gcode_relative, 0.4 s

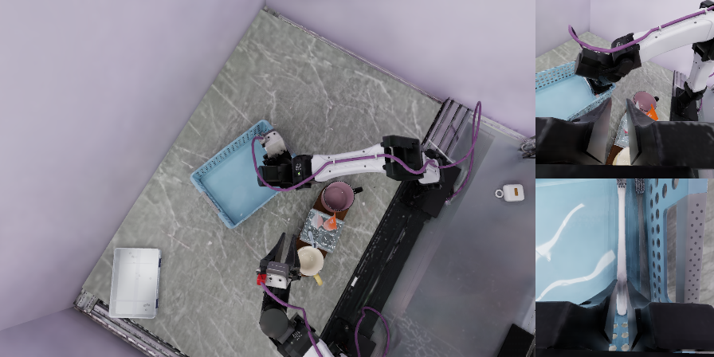R 422 -101 29, 50 -28 -82, -45 -89 2, 13. L 295 91 301, 36 -93 0, -90 -35 26, 22. Camera 337 130 1233, 8 -15 -99, -86 -50 1

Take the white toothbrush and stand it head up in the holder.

T1 G91 G1 X-0.6 Y0.4 Z48.5 A-5.2 B-10.0 C0.4 S0.0
